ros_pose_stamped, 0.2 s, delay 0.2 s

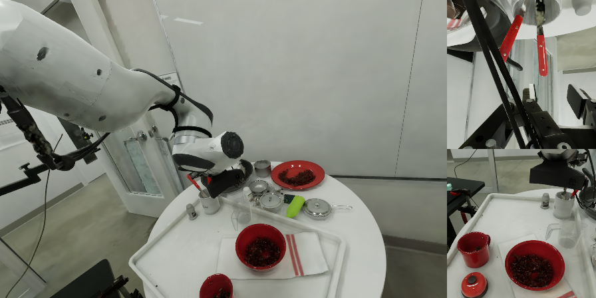R 602 127 241, 10 84 -54, -99 11 -2, 38. Camera 300 -468 594, 55 73 -39, 71 -66 -24
pose: {position: {x: 0.6020, y: 0.1271, z: 0.2406}, orientation: {x: -0.588, y: 0.650, z: 0.316, w: 0.364}}
gripper: {position: 0.0378}

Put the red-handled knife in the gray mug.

finished: true
